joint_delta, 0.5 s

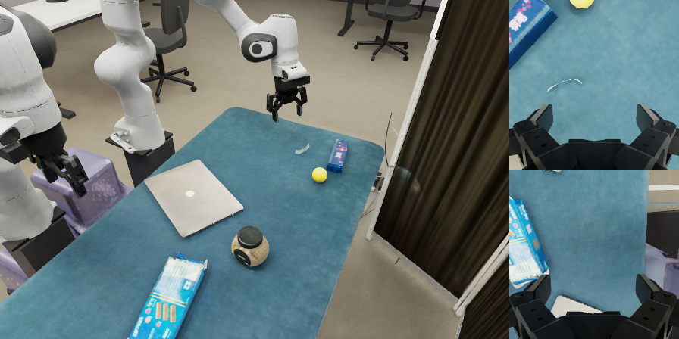R joints 0 -40 0 -153 1 113 45, 333 -242 302, 0 1 -100, -100 0 0, 85. L joints 13 8 11 -132 -14 145 25, 508 460 158, 15 -6 -99, -56 -82 -4, 85. Camera 937 -493 782, -39 66 -64, 86 51 0

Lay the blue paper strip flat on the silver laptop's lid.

L518608499564425544474500
